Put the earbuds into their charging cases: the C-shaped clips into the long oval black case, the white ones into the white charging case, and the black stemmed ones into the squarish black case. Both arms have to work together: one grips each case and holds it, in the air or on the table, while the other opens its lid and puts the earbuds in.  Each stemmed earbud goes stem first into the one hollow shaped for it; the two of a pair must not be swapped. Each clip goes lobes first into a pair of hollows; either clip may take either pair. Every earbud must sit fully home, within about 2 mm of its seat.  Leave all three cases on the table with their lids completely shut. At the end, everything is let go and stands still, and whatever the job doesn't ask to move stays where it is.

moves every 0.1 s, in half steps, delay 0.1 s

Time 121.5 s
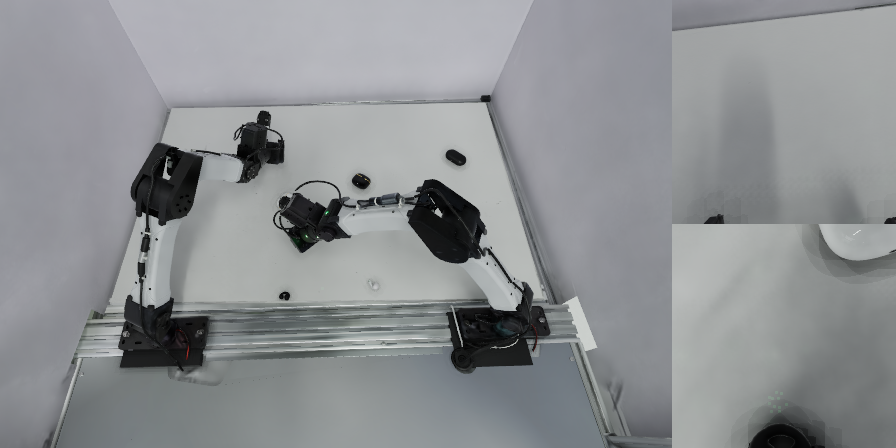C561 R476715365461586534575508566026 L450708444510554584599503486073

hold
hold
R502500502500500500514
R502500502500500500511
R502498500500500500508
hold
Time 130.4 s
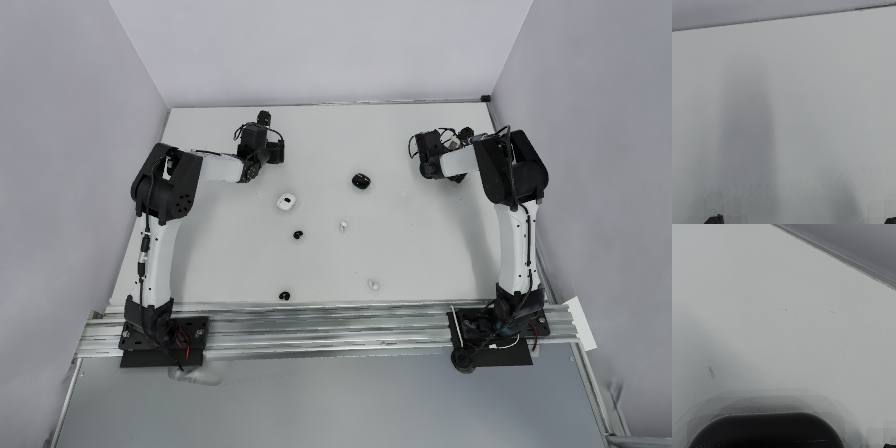C561 R597713429563551558568499427085 L450708444510554584599503486073

R491512509495492503500
R491510507495492503500
R493506505496494501500
R495504503
hold
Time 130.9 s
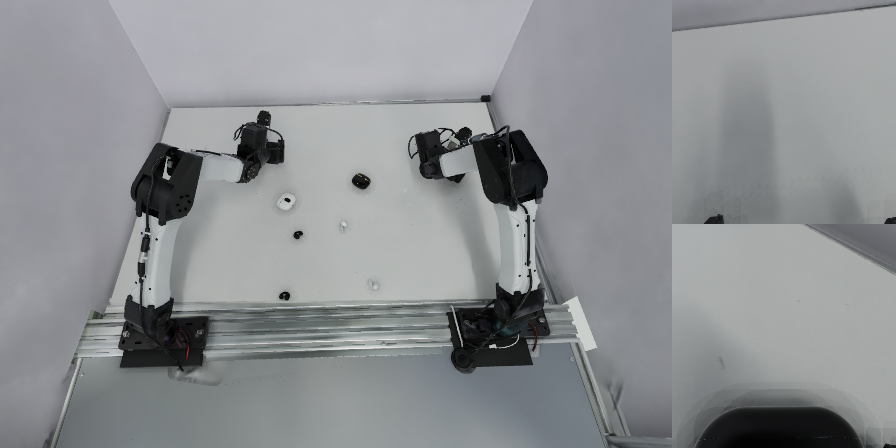C561 R595714430560553559571499429085 L450708444510554584599503486073

hold
hold
hold
hold
R502500498500502500472
R502500498500502500472
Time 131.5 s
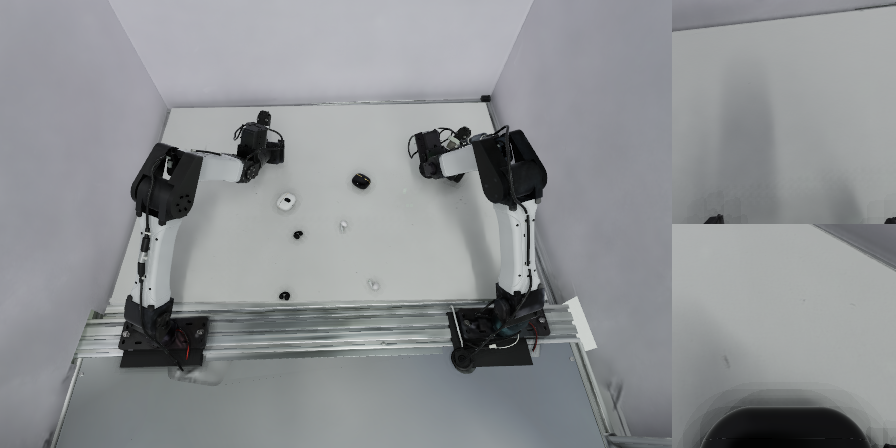C561 R595714430560553559571499430076 L450708444510554584599503486073

R502498498500502500482
R502500498500502500490
R502498498500502500490
R502498498500502500490
R502494498 L509498497498500500500
R500488498 L517498495496502497500
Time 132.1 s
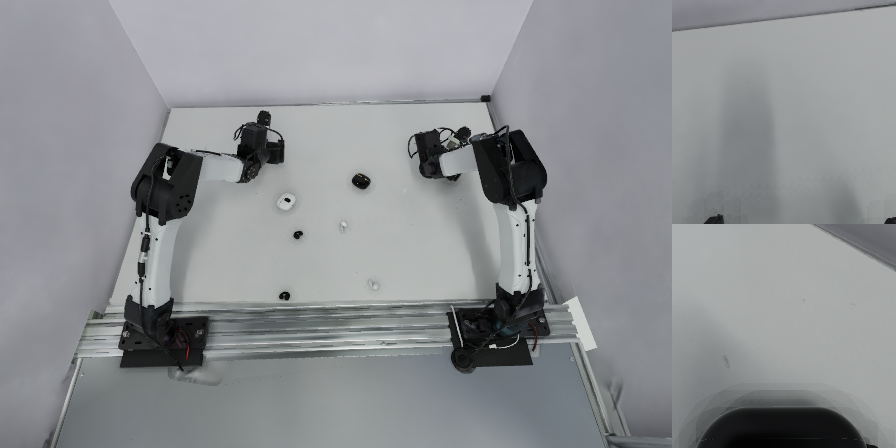C561 R595714430560554559571498430068 L450708444510554584599503486073

R494476499502498500490 L525494494493504495500
R486464500502496500490 L530490493489504492500
R465448501504488499490 L538484490484504487500
R445434501507480497490 L546472491482502485500
R419426499511470496490 L551464486479502482493
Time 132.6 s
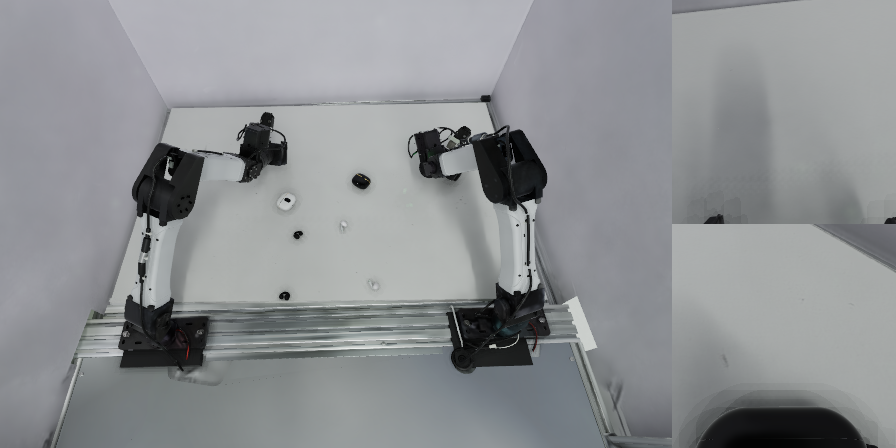C561 R595713430560554559572497430068 L454709442514558580599499484073

R399424498513462496490 L554460480477502480493
R406438495513464496490 L544464479479502482495
R406446493513462496490 L541458474479500482500
R406448491515462496490 L541448474479500482500
R411446488517462497490 L540444476480500485500
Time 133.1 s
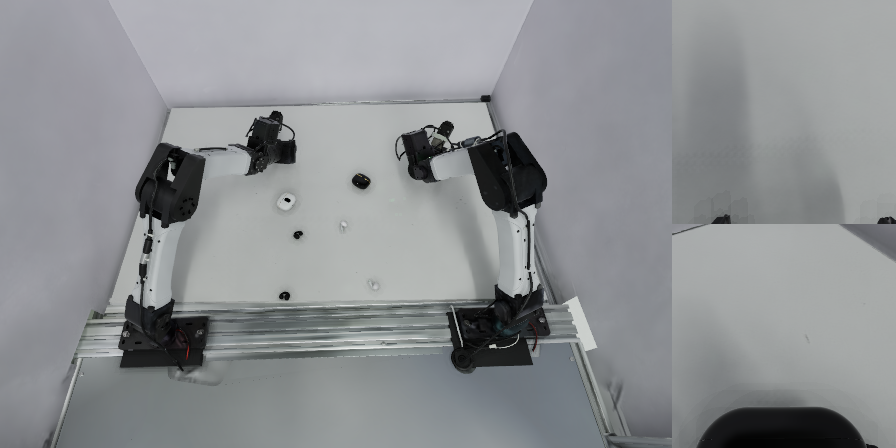C561 R580707429549550571583496445068 L462708438520567571598488483067

R401436486521460497490 L541438472478500484493
R397430486523460498490 L542440466478498484493
R405430485523462498490 L536446465478498484500
R402428480523462498490 L533446461476498486500
R403426474523460498490 L533444459474498486500
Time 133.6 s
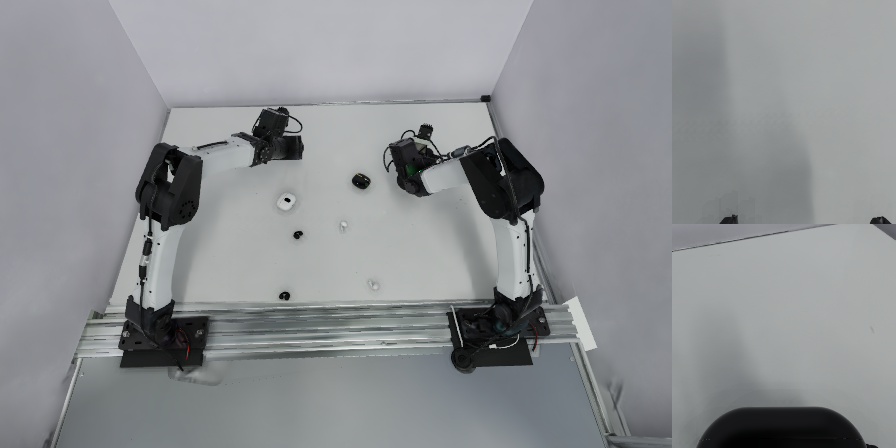C561 R564703426535544583593495463068 L470703433526574563597479485060

R409428473522462500490 L529442460476496486500
R406426469524462500490 L530438454476496486494
R404426468526462500490 L529438448474496488494
R406430467524464500490 L526440452476496488500
R402432468527462498490 L522438449476496488500
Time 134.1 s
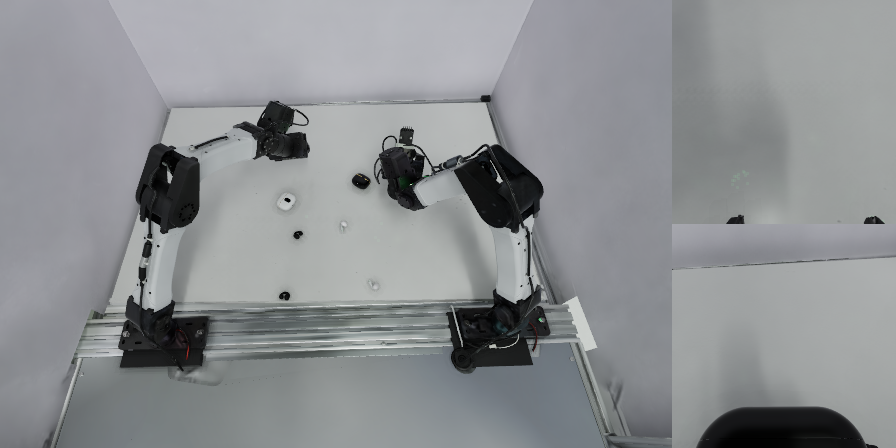C561 R549698421519536591598493482068 L476697426531580552595470489054

R400432468527462498490 L519438444473494490500
R402432468528464500490 L517440444473494490500
R398438467528464500490 L517436442473494490494
R396446465526464500490 L516436436473494490494
R398456465525464498490 L512438435473494492500
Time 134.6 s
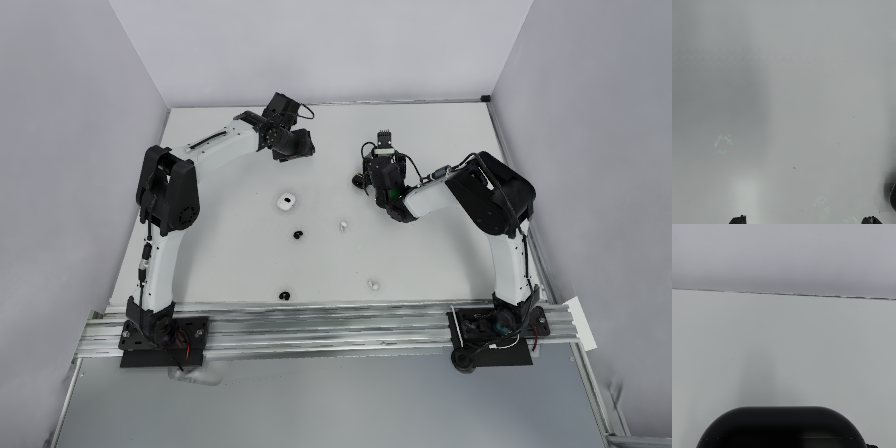C561 R533690417503525597600492499068 L480691418534585541593464496049

R397468461525466496490 L513436433473494492500
R394474457525466496490 L511434433473492494500
R392468456527466496490 L507436430473492494500
R392456452528466500490 L505436428473492494493
R393446450532466503490 L502438425470492495493
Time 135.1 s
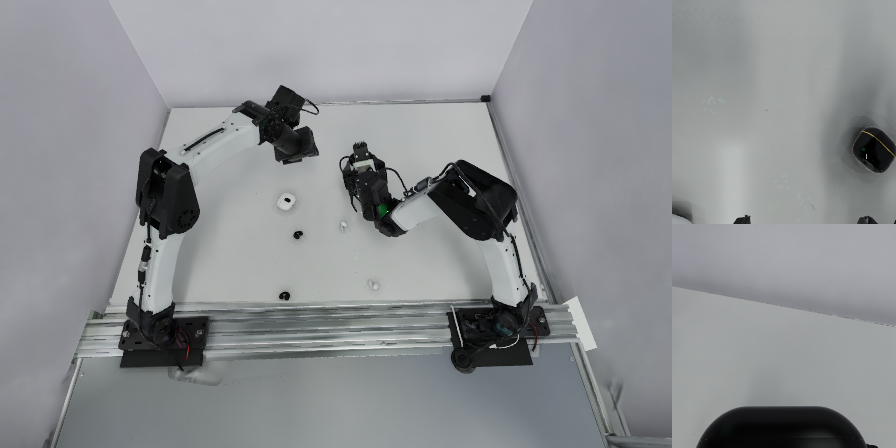C561 R516690410487516598598485516068 L483685409536588530592461505047

R397444447532468503490 L500438427472492496495
R400448441532468503490 L499440429472492496500
R405450436532468503490 L496446426472492498500
R415450438532470505490 L495448432474494498500
R433454449525476506490 L493454444480494499500
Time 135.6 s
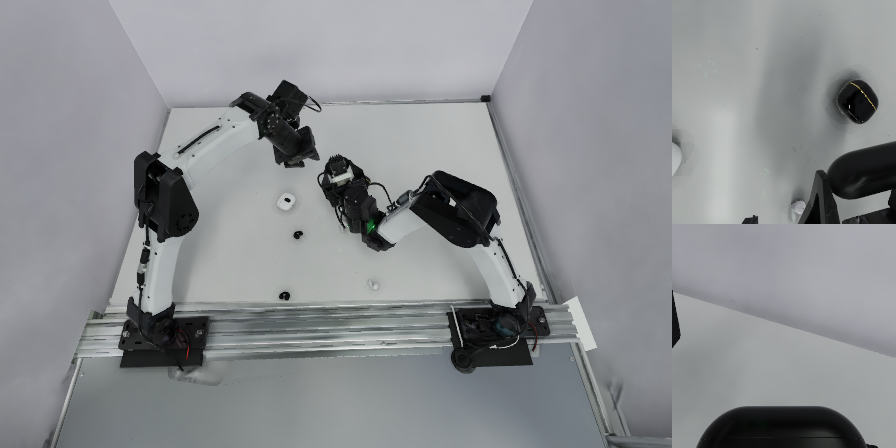C561 R501687401472504596594480529068 L485678399537591519591460514042

R443454454523480508490 L492458450482494499500
R452454460521482507490 L493462456486496498500
R454458460521482507490 L494462461488496498500
R456464459519482507490 L496464465490496498500
R462468461517484507490 L495464467490496498500
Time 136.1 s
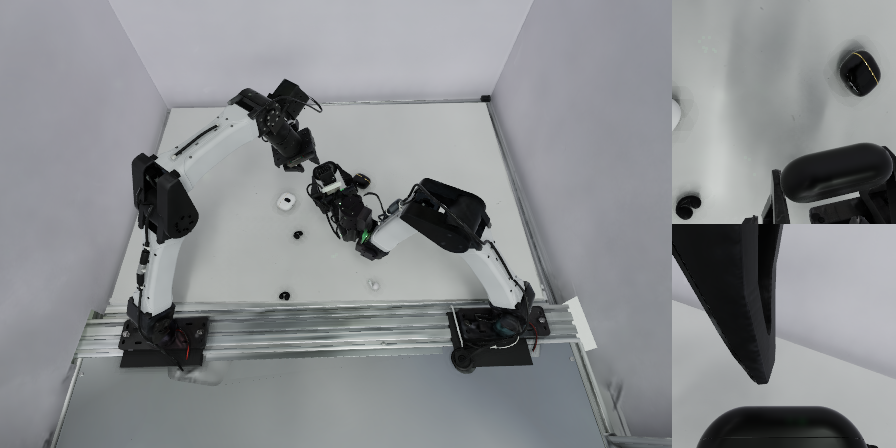C561 R494685396466497594592477533068 L485676394537592513590461518042

R467468468515486506490 L494466473492498499500
R469466469513486508490 L494466473492498499495
R471466469513486508490 L494468473492498499495
R469468467513486508490 L495468469492498499500
R471470469513486506490 L497470471492498499500
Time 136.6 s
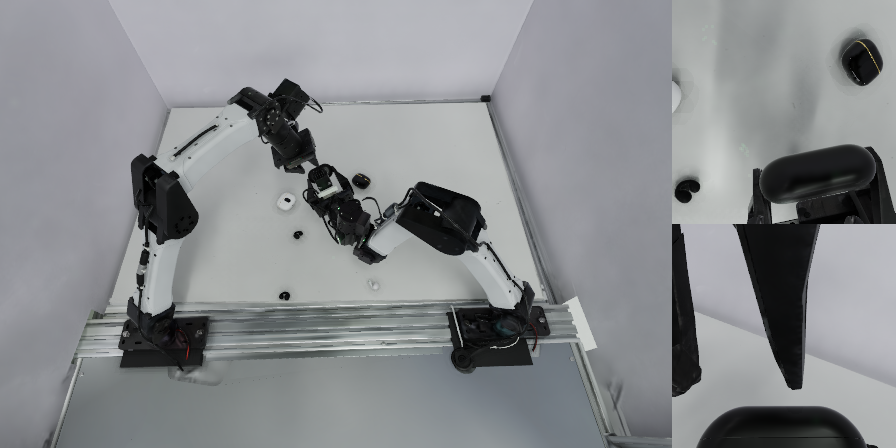C561 R492684394463494593591477534068 L485675392537592511590462521037

R474474474511488506490 L496470473494498499500
R479474476509488506490 L496472475494498499500
R481472479509490508490 L495472479
R481472479509490508490 L495472481
R481472479509490508490 L493472483
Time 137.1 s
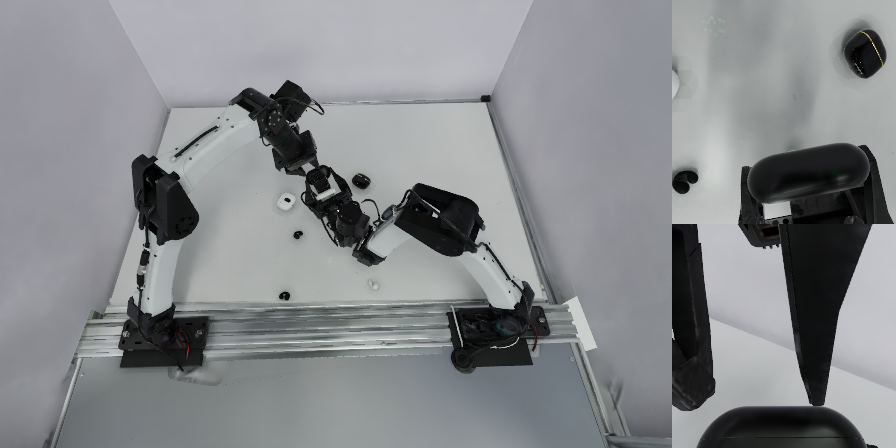C561 R491683393462493592590476535068 L486675391537593509590462522037

R483476481507490507490 L493470483
R488482488505492505490 L493470483
R495490495 L493470483
R500492500 L494474487
L498480489
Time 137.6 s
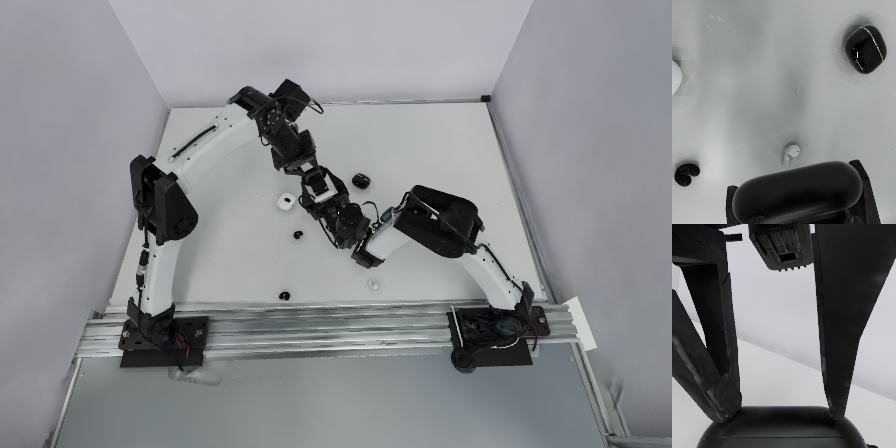C561 R488680390458488590589477539068 L485673389537593509590462523037

L499492494
hold
L500508500
L500508502
L500506502
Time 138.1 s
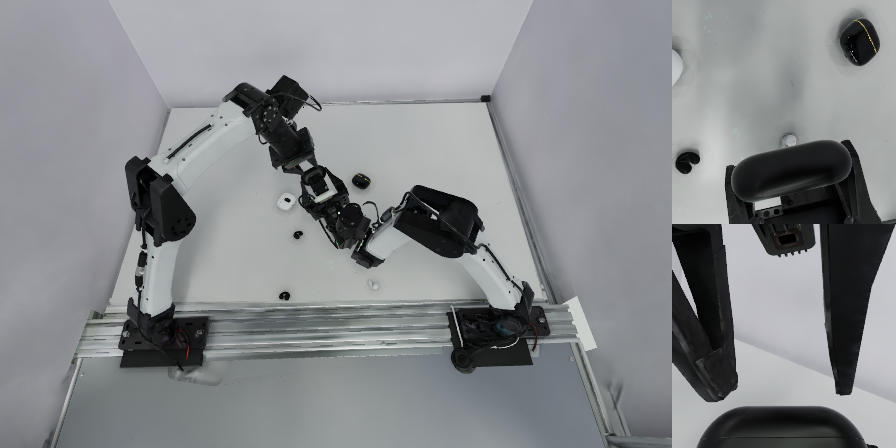C561 R488680390458488590589477539068 L485671388537592508590462523037

L500506502
L500506502
L500506502
L500506502
L500506502
L500506502
L504510499500500498463
L507514495500500498463
L509520495500500498480
L513512496
L510502504503498494500
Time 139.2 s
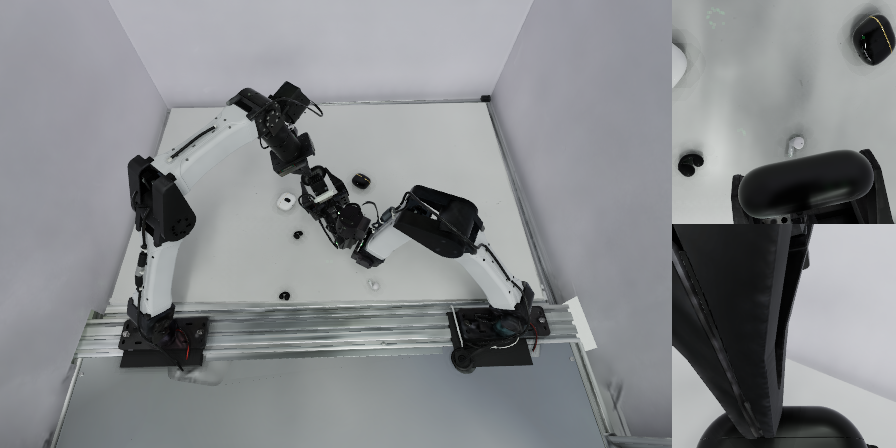C561 R488681390457489590589477539068 L485676388536593506590464524000

L504498511505498495500
L502498514505498495500
R500496498 L500502514
R500496498 L499504516
R502494498 L497504520
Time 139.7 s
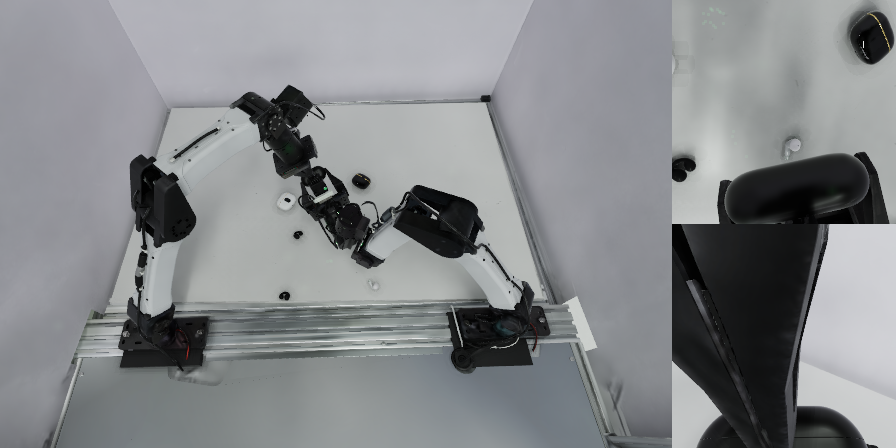C561 R488681390457490590589476539068 L487677388538592506590462523000

R502492500 L495504521
R502494500 L494504523
R500492498 L492504525
R500492498 L492506527
R502492498 L489506533
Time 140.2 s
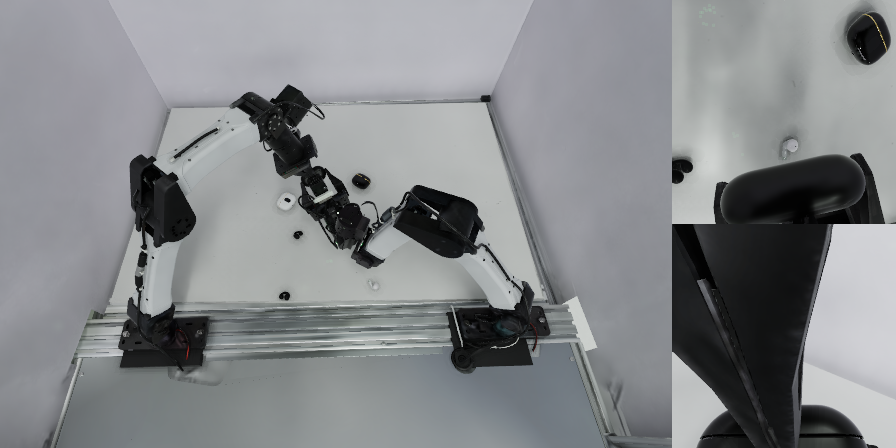C561 R488681390457490590589476539068 L487677388539592506589461523000

R502494500 L486504538
R502494500 L485508540
R500496500 L486516538
L487530530
L490534527497502506500
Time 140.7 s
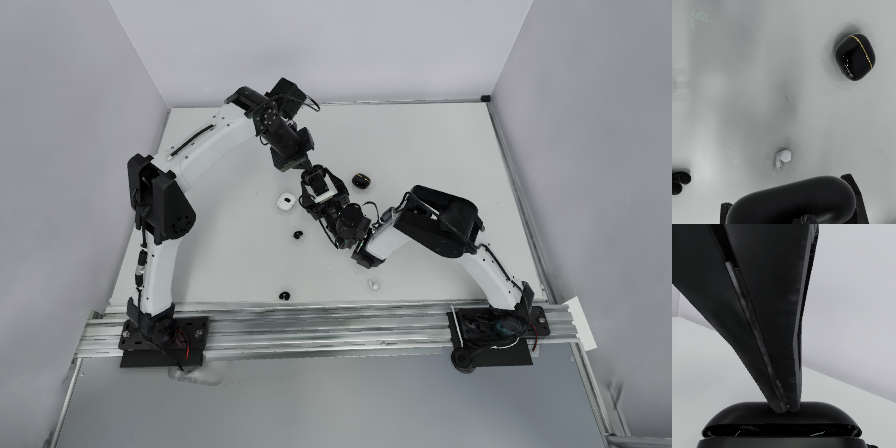C561 R488680390458488590589477539068 L485674393540591510588458524000

L490538523497502506500
L490542523497502506500
L488536522497502506500
L486532526497502506500
L481516529495502505500
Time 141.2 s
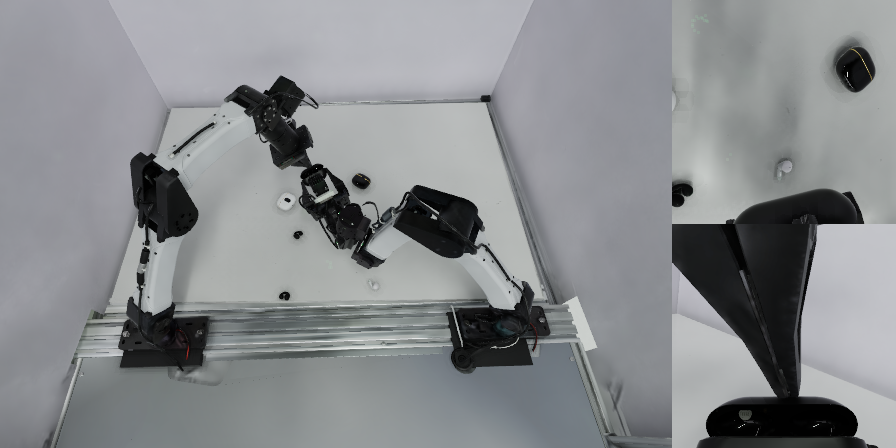C561 R488681390458489590589477539068 L485676396540591511588458524000

L475498530495502505500
L478494521495504505500
L480502509495504505500
L484518497493504505500
L489526494493504505500
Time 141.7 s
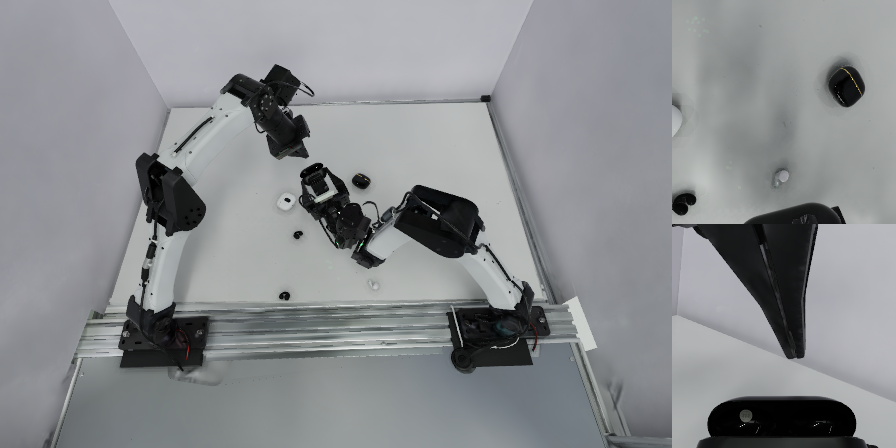C561 R488680390458489590589477539068 L483673400540591511588459523000

L492526499493504505500
L492526499495502505500
L492520501495502503500
L493516503
L495512503
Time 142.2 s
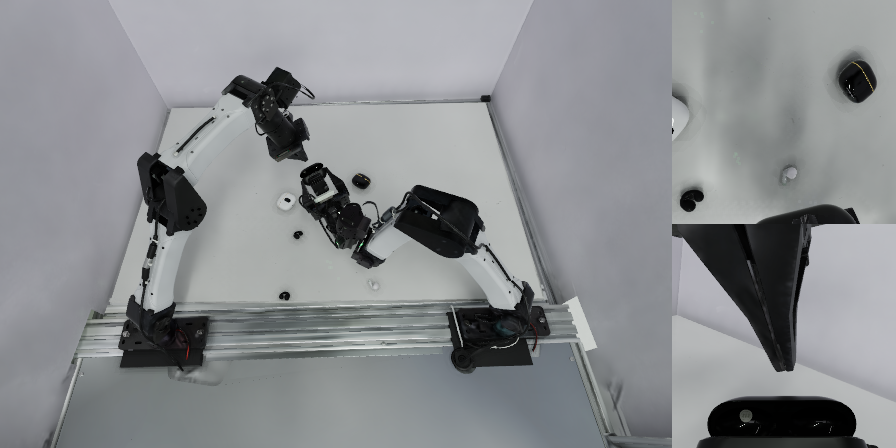C561 R488680390458489590589477539068 L482674400539592509589460523000

L498510502
L500506498
hold
L502496498
L502496498
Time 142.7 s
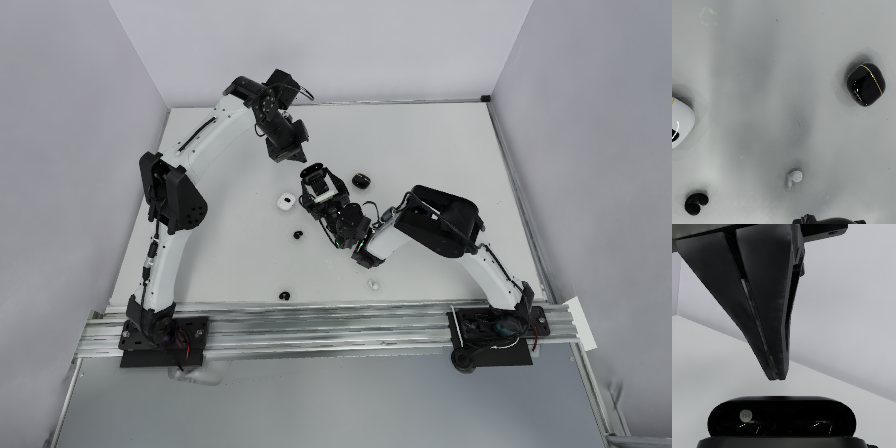C561 R488680390458488590589477539068 L481676400538592508589461523000

L502496498
L502496498
L500496500
L500496500
L502496500
L500496500
L500496500
L508480477
L515466456
L522456437
L528438429505500497500
L524446449509500495500
L519472473507498495500
L509498497507494497500
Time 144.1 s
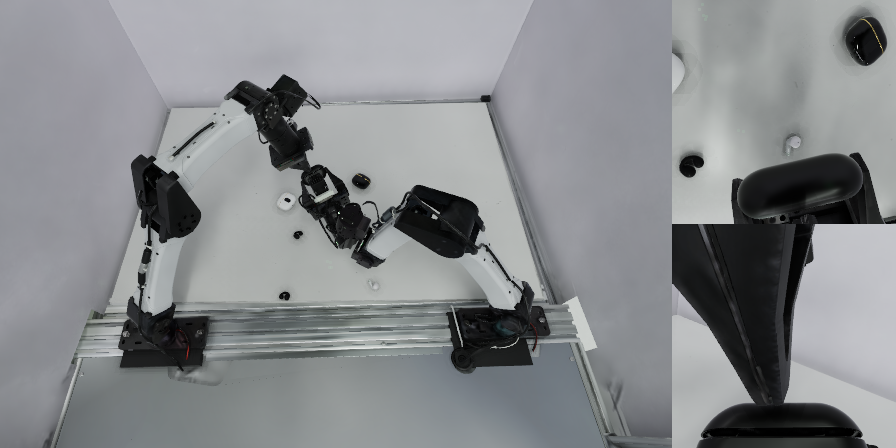C561 R488680390458489590589477539068 L486672388538592504590462520000

L504510513506492499500
L503506517509494497500
L505498517511494496500
L503496521511494496500
R500496500 L498492526511494496500
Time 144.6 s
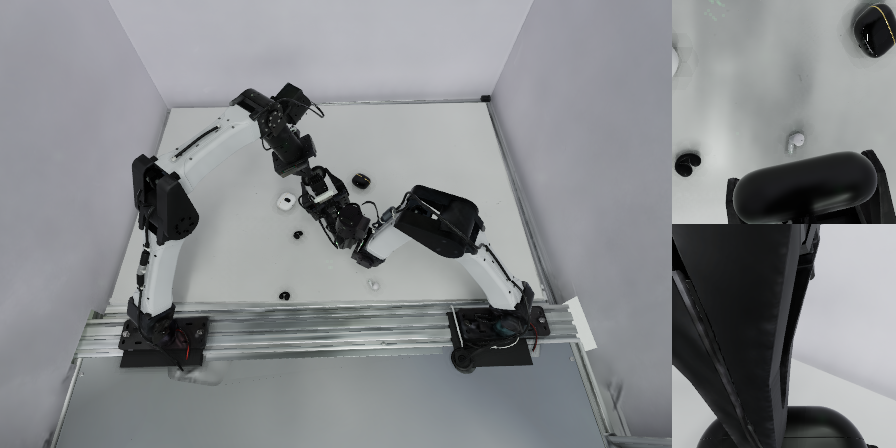C561 R488681390458490590589476539068 L486677387537593503590463522000

R502494500 L497492534511494498500
R502492500 L494494539509494497500
R500492498 L493500545509494497500
R500494498 L492508547509494497500
R500496498 L495518544506496499500
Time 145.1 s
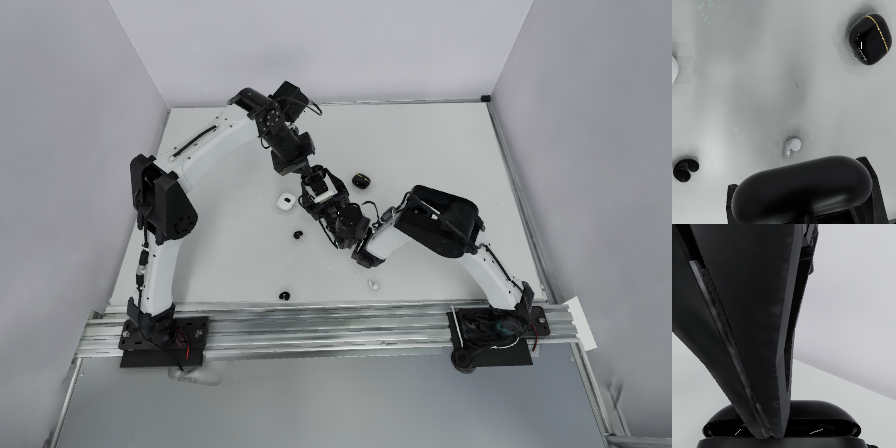C561 R488681390458489590589476539068 L485675390539592506589461523000

L498524538506498501500
L501528535
L501530529
L499518532
R500510502 L494500539506500499500
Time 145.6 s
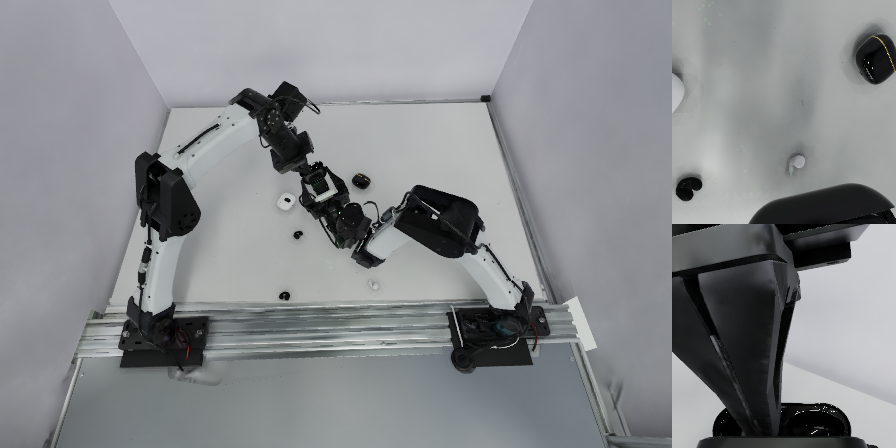C561 R488679390458487590590478539068 L484680393538592506589462524000

R500512502 L489482543506500499500
R498512502 L481468544506498499500
R498510500 L478476537506498501500
R498510500 L476490523
R498510500 L487504508
